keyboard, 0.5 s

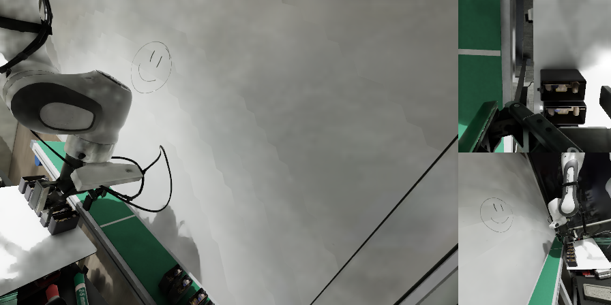R -234 410 397, -1 100 -2, -46 -2 -89, 77. Camera 511, 12 23 97, 89 -45 0

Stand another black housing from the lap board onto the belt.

> f13 x11
